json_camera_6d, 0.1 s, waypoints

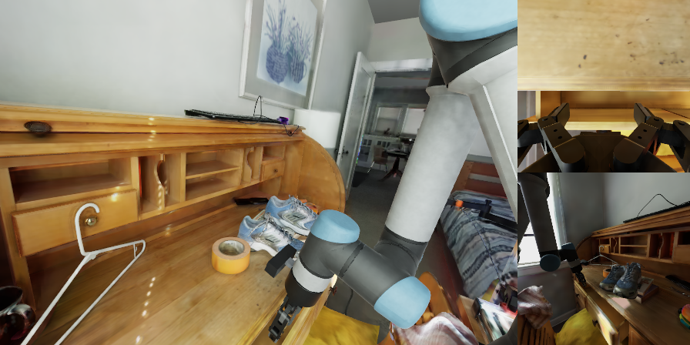R 59 350 488, -29 88 37, 58 -14 80, 85. Camera 571, 10 -96 -24
{"arm": {"position": [0.059, 0.350, 0.488], "rotation": [-0.757, -0.451, 0.472, 0.584, -0.144, 0.799], "gripper": 0.085}}

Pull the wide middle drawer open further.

{"arm": {"position": [0.055, 0.370, 0.495], "rotation": [-0.761, -0.449, 0.468, 0.580, -0.148, 0.801], "gripper": 0.085}}
